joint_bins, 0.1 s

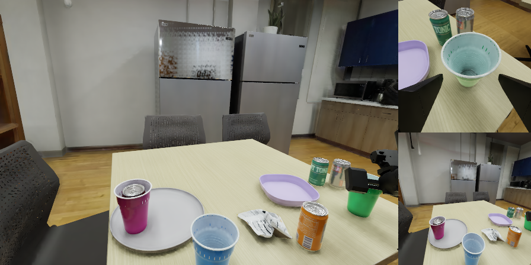R joints -42 82 25 18 0 0, 263 -234 105, 58 -51 -64, -66 -75 0, 86. Camera 19 425 393, 88 -39 -26, -40 -92 3

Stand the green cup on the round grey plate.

128 134 129 133 128 128 254
